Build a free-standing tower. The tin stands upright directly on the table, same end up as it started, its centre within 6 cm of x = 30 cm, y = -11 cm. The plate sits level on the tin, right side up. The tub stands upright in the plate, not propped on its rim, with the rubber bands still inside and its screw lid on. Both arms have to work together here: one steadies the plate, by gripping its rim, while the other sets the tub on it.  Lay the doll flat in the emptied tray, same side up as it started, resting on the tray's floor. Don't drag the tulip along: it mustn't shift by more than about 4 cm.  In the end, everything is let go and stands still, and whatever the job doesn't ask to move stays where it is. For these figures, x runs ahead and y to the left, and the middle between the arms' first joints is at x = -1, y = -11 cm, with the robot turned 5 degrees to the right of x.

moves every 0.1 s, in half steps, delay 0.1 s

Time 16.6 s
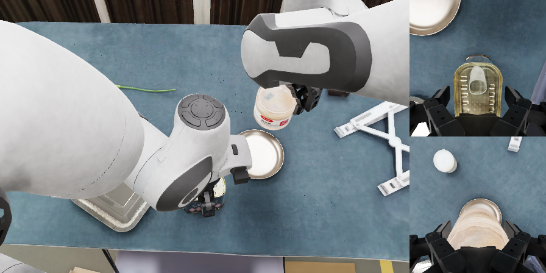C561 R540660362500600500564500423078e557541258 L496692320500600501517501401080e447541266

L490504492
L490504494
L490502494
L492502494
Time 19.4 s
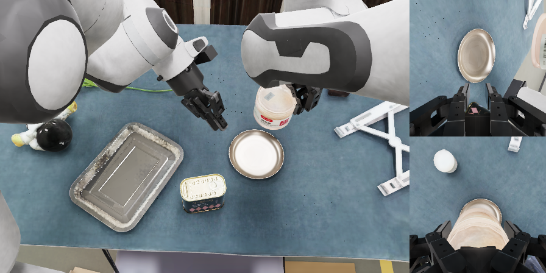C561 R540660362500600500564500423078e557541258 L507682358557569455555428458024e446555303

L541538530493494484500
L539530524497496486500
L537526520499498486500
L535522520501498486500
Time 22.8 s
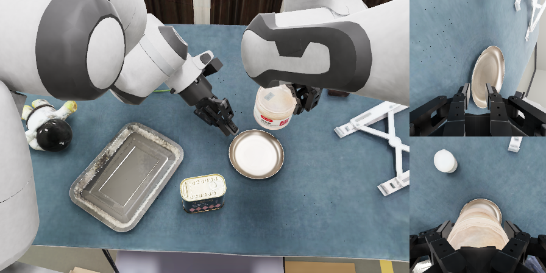C561 R540660362500600500564500423078e557541258 L514696363563562454551422464024e450567316

L507528484
L507532486
L507530488
L509528488
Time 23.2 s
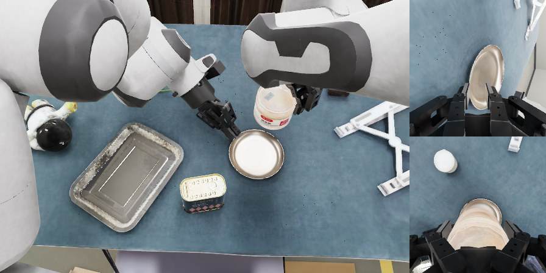C561 R540660362500600500564500423078e557541258 L516697361563562453550421464024e451567316

L511526487
L511524487
L513524487
L509522488
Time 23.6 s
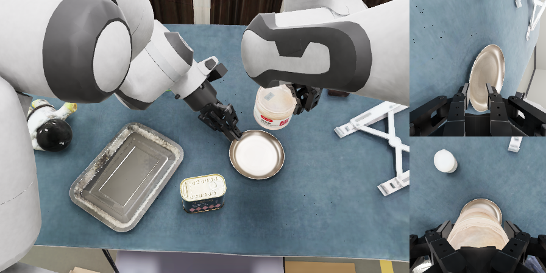C561 R540660362500600500564500423078e557541258 L517698360563562453550421464024e452567316

L508522490
L504522490
L504522490
L504522490
L504522490
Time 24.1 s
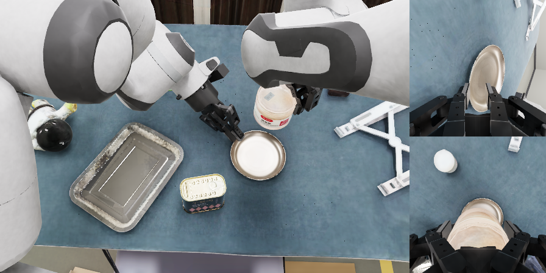C561 R540660362500600500564500423078e557541258 L518698360563562454550421464024e452567316

L502520490
L500516494
L500510498
L498502504
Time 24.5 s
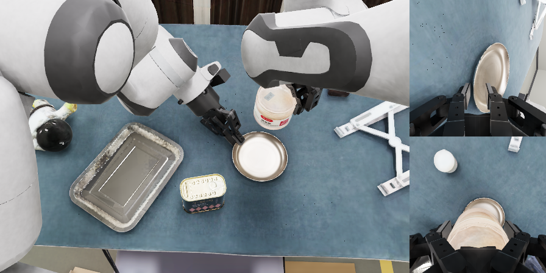C561 R540660362500600500564500423078e557541258 L518700358563563454551422463024e453568316

L498502504
hold
hold
hold
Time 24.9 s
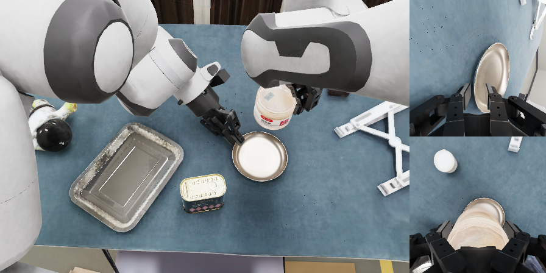C561 R540660362500600500564500423078e557541258 L518700358563563454551422464024e452568316

hold
hold
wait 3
L500500502500500500476
L500500502500500500476
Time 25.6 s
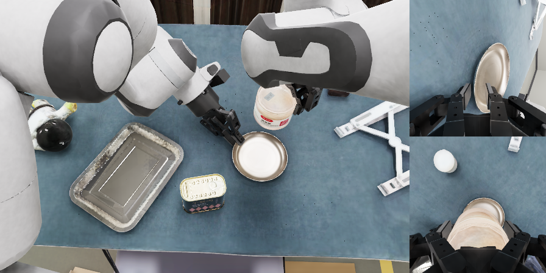C561 R540660362500600500564500423078e557541258 L518700358563563454551422464023e452568317

L500500502500500500478
L500496504500500500493
L502494504
L502494502
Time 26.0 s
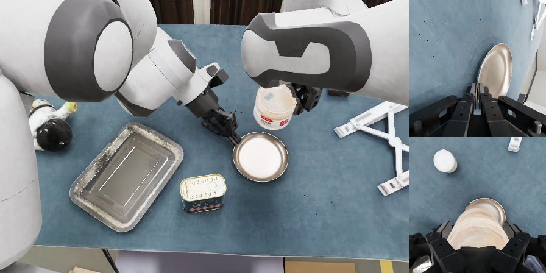C561 R540660362500600500564500423078e557541258 L518701358563563454551422464004e452568317

L502494500
L502496500
L500496498
L500496498
L500496498
L500466498
L500436498
L500426496
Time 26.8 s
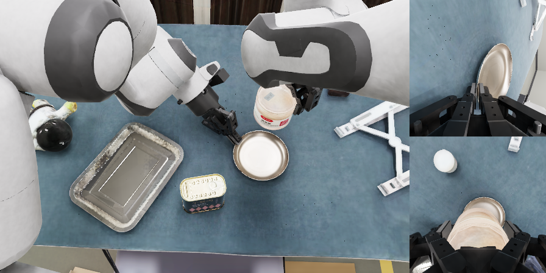C561 R540660362500600500564500423078e557541258 L518700359563562455551422464004e452568316

L494404492
L487394487
L479406479
L460412462498502506496
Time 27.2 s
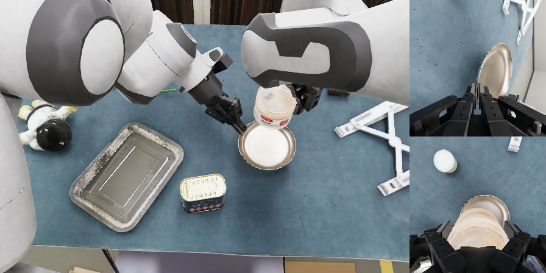C561 R540660362500600500564500423078e557541258 L521689361565561455549421464004e451563312

L443418449498502508496
L439432445498502508496
R487500485500512500490 L427444433498500508496
R475498469500524500490 L416456424498500506496
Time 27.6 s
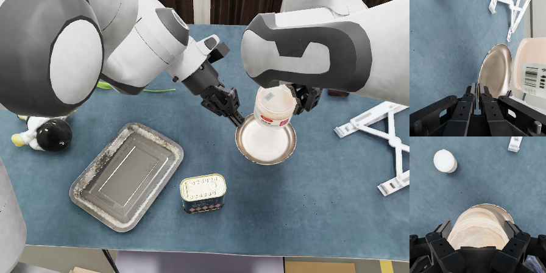C561 R540660362500600500564500423078e557541258 L517678359565561455549421463004e448556305

R466498462500532500490 L416468422498502506496
R459496448500536500490 L410478416498502506496
R459494440500540500490 L408486414
R463492440502538502490 L414490418
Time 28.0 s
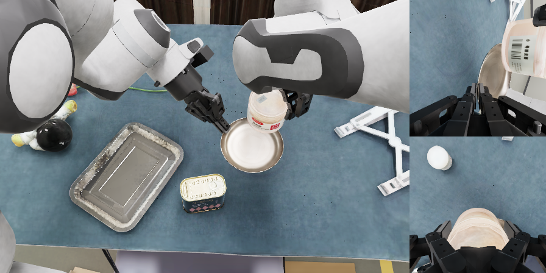C561 R536661359501600499553499415078e556541256 L508674351565561455550421465004e445551297

R463490436502540502490 L412490414
R461490434504542502490 L410490414
R461490438504540502490 L416488418
R457490436504542502490 L414496418
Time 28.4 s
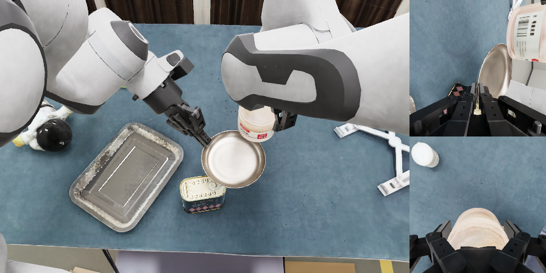C561 R531660352501600499536498407078e556541252 L497674342564562455551421465004e441547291

R455492434502544504490 L414504416
R461494440502540504490 L422508422
R457494434502544504490 L445504439
R455492428502548502490 L466498458
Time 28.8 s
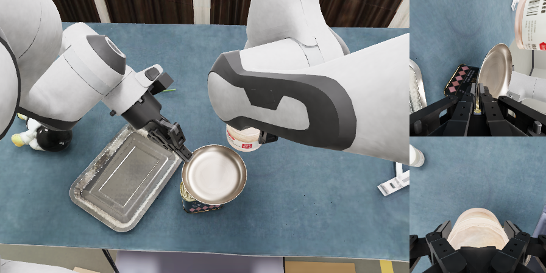C561 R525660345501600499518498402078e556540246 L487676334564562455551421465004e439545286

R450492424502550502490 L479494471
R455492428504548502490 L485492477504504504496
R461492436504542502490 L485492479504504504496
R478492451504530502490 L485494479504504504496
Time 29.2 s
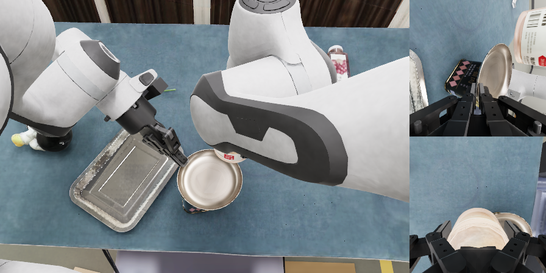C561 R518659337501600499496499400078e556540241 L485676332565561455551421465004e438545285

R484494459502526504490 L487494481
R486496463502524504490 L489496484
R484496465502524504490 L492498492
R484496465502522502490 L496500498
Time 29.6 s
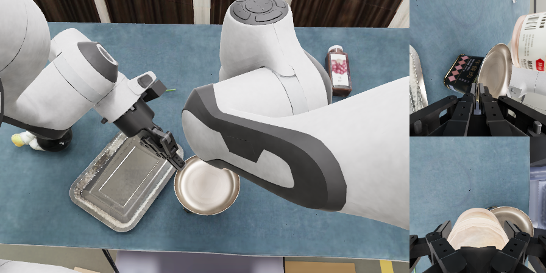C561 R515659333501600499485499401078e556540237 L484675330563563454551422464004e438544282

R482496465502520502490 L498502502
R484496465502518502490 L500504504
R484496465502518502490 L500504504
R488496469502516502490 L500504504
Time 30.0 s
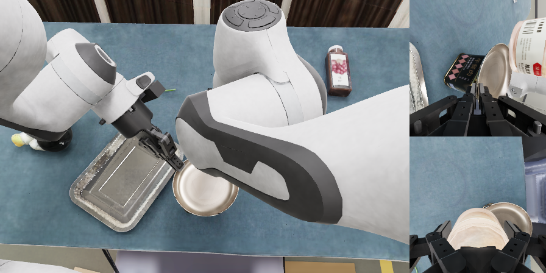C561 R513659331501600499478499403078e556540236 L483675329563564455552423463004e438543280

R493496474502512502490 L500504504
R495496478502510502490 L500504504
R497496480502508502490 L500504504
R497496482502508502490 L502504504
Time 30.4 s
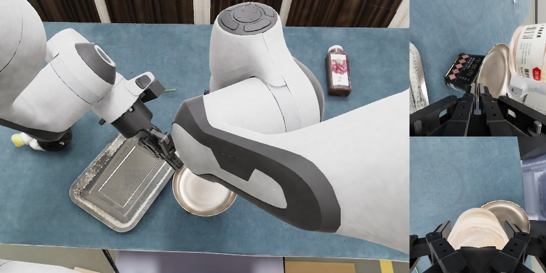C561 R512659330501600499475499403078e556540235 L483675329563564455552423463004e438543280

R497496482502508502490 L502504504
R499496484504506502490 L502504504
R499496488 L502504504
R500498494 L502504504
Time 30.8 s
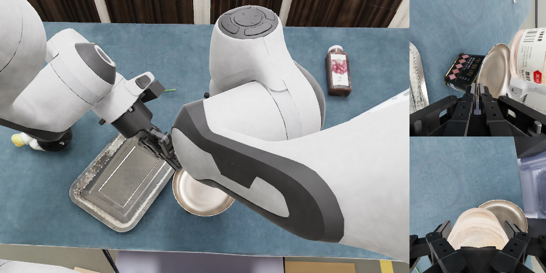C561 R511659328501600499472499404078e556541233 L483675329563564455552423463004e438543280

L502502504
R498502504 L502502504
R498504506 L502500504
R498504508
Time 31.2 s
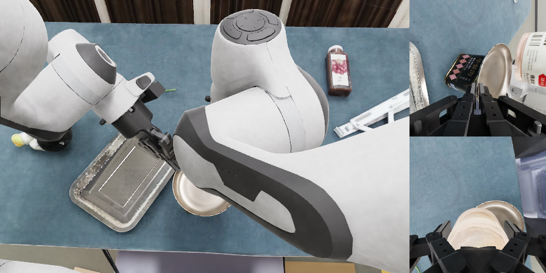C561 R512658326501600500471500404078e557541231 L483675330563563455552423463004e438543281

R498504506
R498504506
R498504504
R498504504
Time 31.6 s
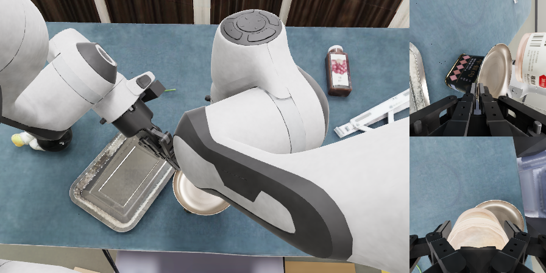C561 R512658327500600501471501404078e557541231 L483676330563563455552423463004e438544281

R500504502
R483512487 L494506498498500502496
R467518472498500502490 L488512499496500504496
R454528460 L488516499
R448534452 L488518501
R458540460 L490514504
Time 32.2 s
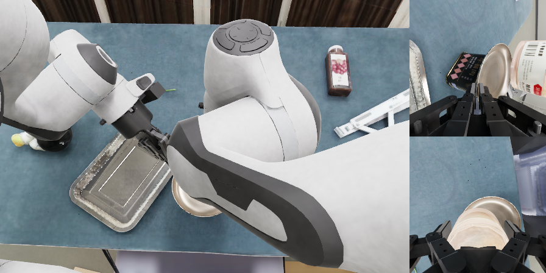C561 R507660323499600500471500404078e557541231 L483677329562563454552423464004e438544282

R471544471 L492510506
R485534485 L494506506
R494532494 L494502504
R496530498 L494502504
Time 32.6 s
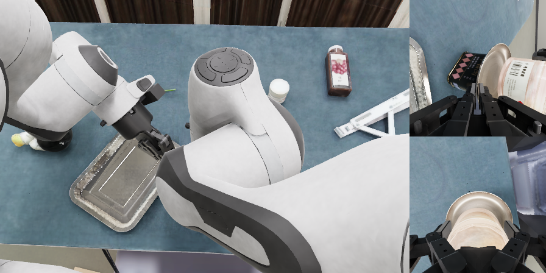C561 R503666319500600500472500404078e555541233 L483678329562563454552422464004e438544284

R494530498 L494502504
R496524498 L494502502
R496522498 L496502502
R496520498
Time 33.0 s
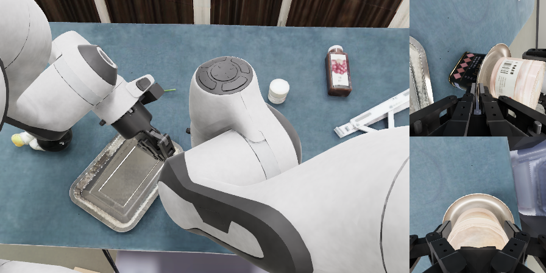C561 R503670319499600500471500404078e554540236 L482678330562564454553423464004e438544284

R496520500
R496520500
R498520500
R498514500
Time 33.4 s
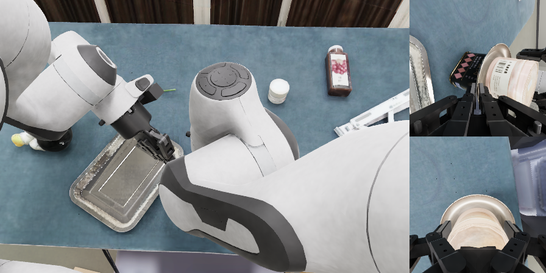C561 R503673319499600500471500404078e553540238 L482678330562564454553423464004e438544284

R500508500
R500504500
hold
hold
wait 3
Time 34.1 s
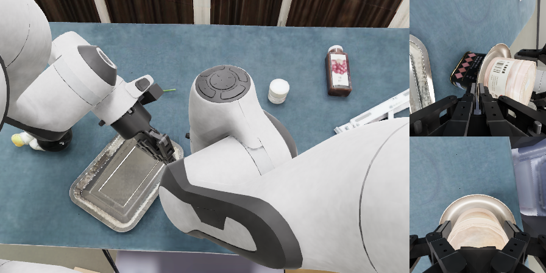C561 R503674319499600500471500404078e553540239 L482678330562564454553423464004e438544284

hold
hold
hold
hold
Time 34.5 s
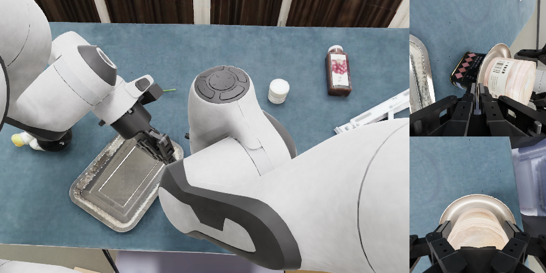C561 R502674319499600500471500404078e553540239 L482678330562564454553423464004e438544284

hold
R502502500498500498514
R502502500498500498507
R502502500498500498507
R502502500498500498506
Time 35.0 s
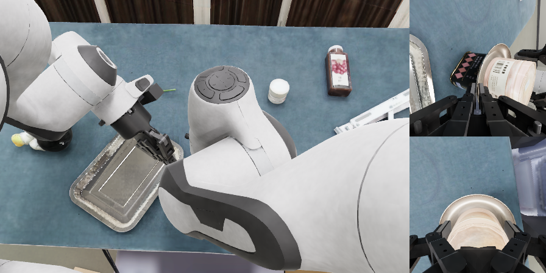C561 R503674319499600500471500404082e553540240 L482678330562564454553423465004e438544284

hold
R500496504
R498492504
R498492504
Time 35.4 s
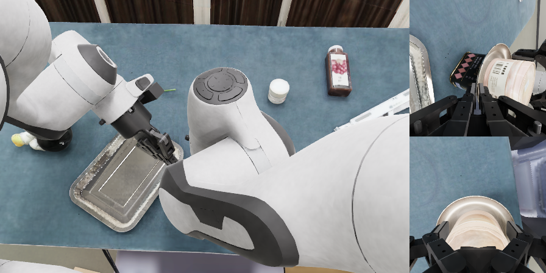C561 R503675319500600499471499404085e552540241 L482678330562564454553423465004e438544284

R500494500
hold
hold
R514496495
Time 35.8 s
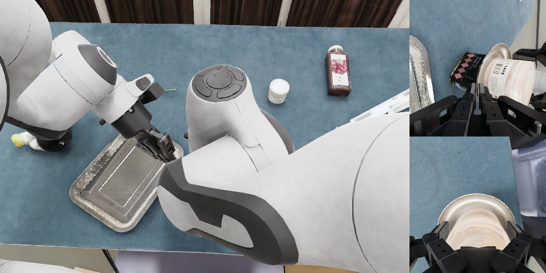C561 R502674319500600499471499404085e552540241 L482678330562564454553423465004e438544284

R526492493
R539480488 L498500498502500500515
R551468484 L498500498502500500515
R565452479 L498500498502500500515
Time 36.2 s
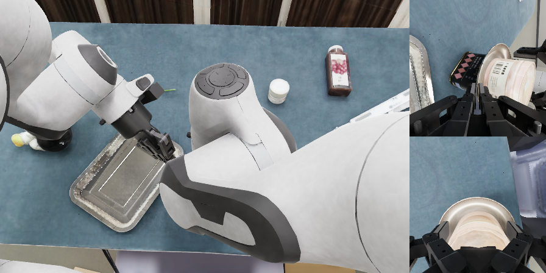C561 R504674319501600498470498405085e553540239 L482678330562564454553423465009e438544284

R575438474504496504500
R585436472504496504500
R591436472506494504500
R571454475506494506500
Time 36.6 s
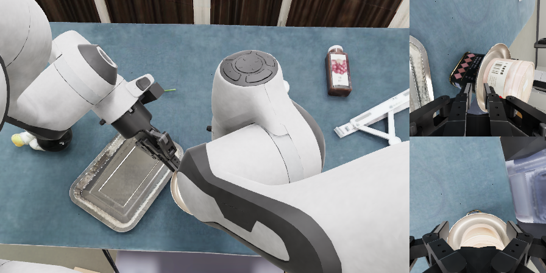C561 R514667317502600497469497405085e557541229 L482678330562564454553423465018e438544284

R575462476506494506500 L484492509
R581468478504494504500 L473482517
R571476481502494504500 L469480520
R575474482502494504500 L448478537502500502540
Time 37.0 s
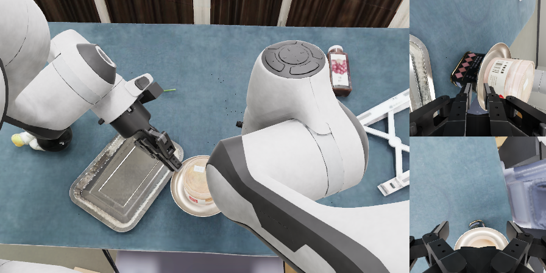C561 R525661315501600498469498405085e562544217 L481678331561564454553423464018e437544284

R575474480504494504500 L432478549504502504540
R569476481504494504500 L430482551504502506539
R569476481504494506500 L423486558509502512527
R567476481504494506500 L421490558513504515516
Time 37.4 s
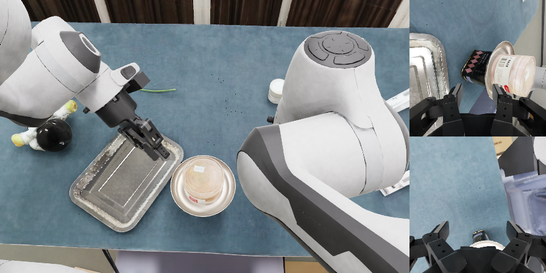C561 R536657315502600497469498405085e563547210 L472675336559567455555426461050e436544283

R567476481504494506500 L417492558517506521500
R547484482504494506500 L438494545513504517500
R525492483504494506500 L436494547515502517500
R507500486504492504500 L430496549517502521500
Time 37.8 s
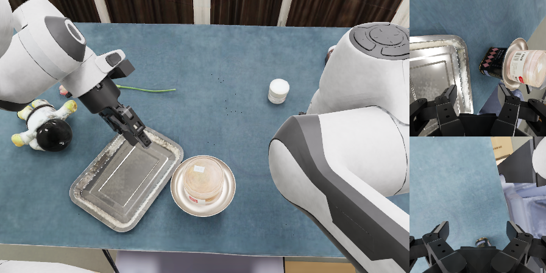C561 R545653314501600498468498405085e563550204 L462674343552575459558434453060e434544282

R499504486504492504500 L417496558521504525500
R497504486502492504500 L434496545515500519500
R495504488502492504500 L432492547515500519500
R496502490502494504500 L426494550517502521500
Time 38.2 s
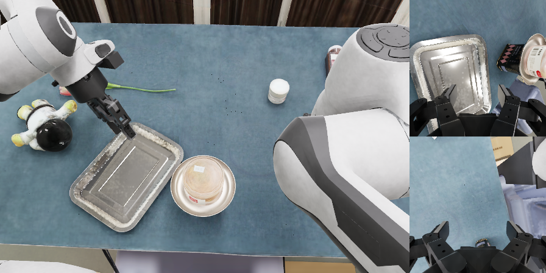C561 R546653313501600498469499405085e563551202 L452674349543583465562445445060e434543280

R496500492502496504500 L417496556519502523500
R494500496 L434496545515500517500
R494500498 L432494547515500519500
R492500500 L426496550517502521500
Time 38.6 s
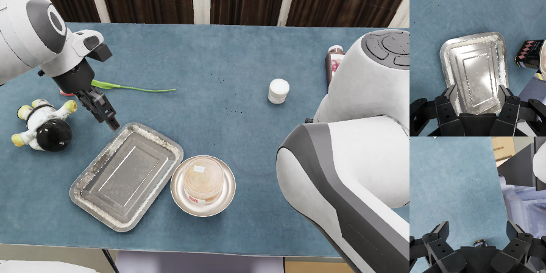C561 R547653312501600499471499404085e564552200 L442673355534590472565456438060e433543279

R494500502 L415494556519504523500
R494502502 L434494543515500517500
R496502502 L430494545515500517500
R496502502 L424496548517502521500
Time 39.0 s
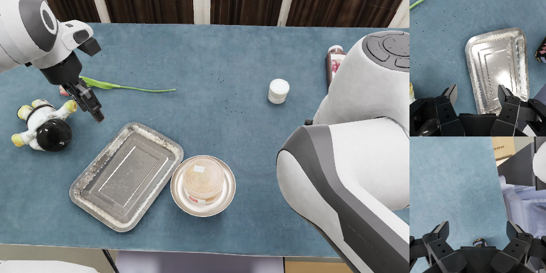C561 R546653312500600499472499404085e565552200 L432673362524595479567468433060e432543279

R496502502 L415496556519504523500
R496502502 L434496543515502517500
R496502502 L432498545517502519500
R498502502 L428504547517504521500
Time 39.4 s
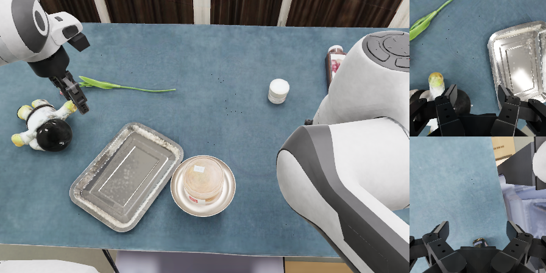C561 R546653312500600499472499404085e565552200 L423672368514598488567481428060e431543279

L424506550519504521500
L438510537513500517500
L451528528509498512500
L463542520504498510500
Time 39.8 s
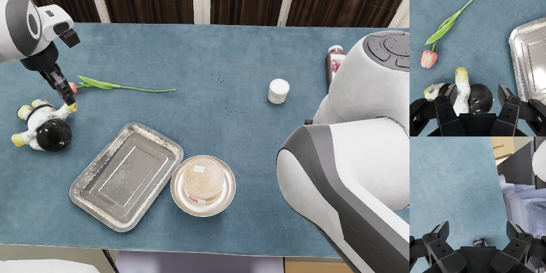C561 R546653312499600499471499404085e565552200 L414670374505600497566494425060e431543279

L469552518502498508500
L473554513500498506500
L475550513
L475544511500498506500
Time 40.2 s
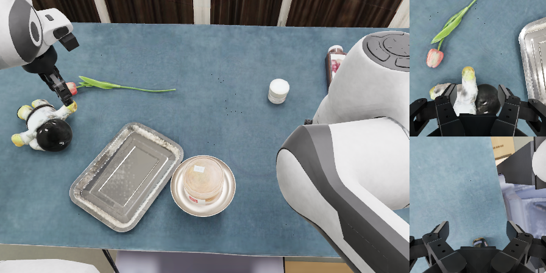C561 R546653312499600499471499404085e565552200 L412674376503600499566497425060e430544282

L475538513
L475534513
L475534513502498504500
L477530511
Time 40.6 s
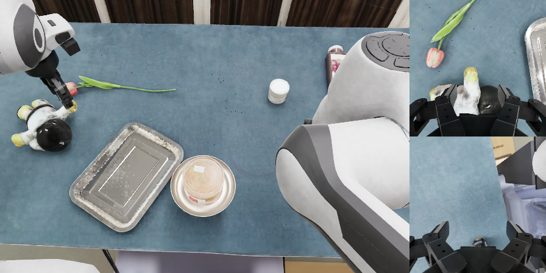C561 R546653312499600499471499404085e564552200 L411678376502600499566498425060e430545285

L478526509
L480524507
L482520507
L482520507
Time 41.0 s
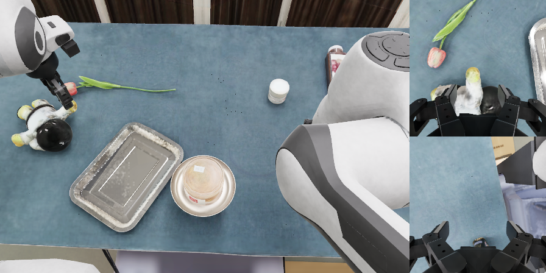C561 R546653312499600499471499404085e564552200 L410679377501600500566499425060e430545286

L484518505
L488512505
L494506506
L498500508
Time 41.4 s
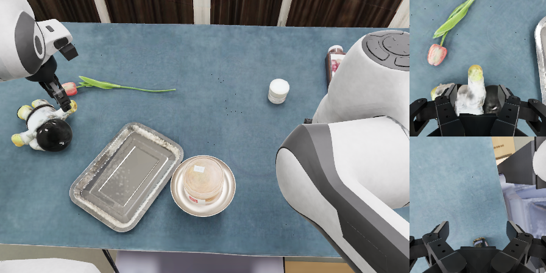C561 R546653312499600499471499404085e564552200 L408682377500600500567500425060e430546288

L500496508
L502494506
L502496502
L504498498
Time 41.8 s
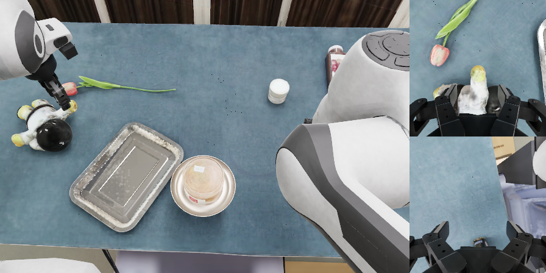C561 R546653312499600499471499404085e564552200 L407681378500600500567500425060e430546288

L504500496
L504500496
L504500496
L504500496
L504500498
hold
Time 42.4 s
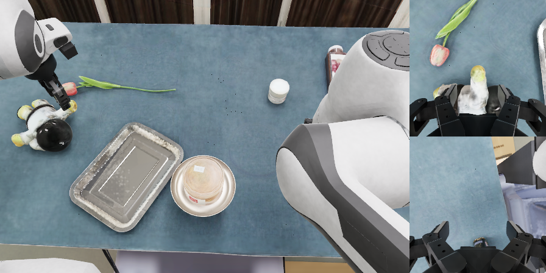C561 R546653312499600499471499404085e564552200 L407681378500600500567500425060e430546289

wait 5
L500526498
L498554498
L498572498
L498586500
L500578500
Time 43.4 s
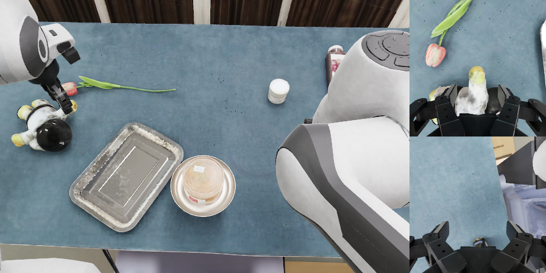C561 R546653312500600499471499404085e564552200 L407687377499600499566499425060e430548292

L500566502
L500540504
L500518506506500496500
L500504508506498496460
